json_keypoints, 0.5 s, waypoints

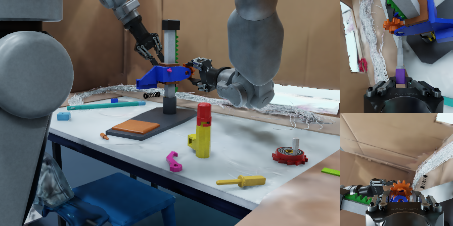R 564 20 138, 32 95 1, 26 -8 -96, 48. L 592 158 134, 39 -39 -83, -82 28 -51, 20. Camera -270 -672 272, 71 66 -24, 68 -73 1
{"right": {"points": [524.7, -93.1, 137.0, 554.6, 23.3, 170.6, 572.4, 17.7, 104.9]}, "left": {"points": [545.9, 205.0, 234.2, 576.0, 163.3, 123.9, 608.6, 152.3, 144.2]}}

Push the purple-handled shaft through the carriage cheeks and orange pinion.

{"right": {"points": [510.0, -88.7, 136.4, 544.7, 26.2, 150.3, 551.8, 23.9, 123.5]}, "left": {"points": [545.9, 202.8, 234.6, 583.9, 158.2, 129.4, 600.2, 152.7, 139.5]}}
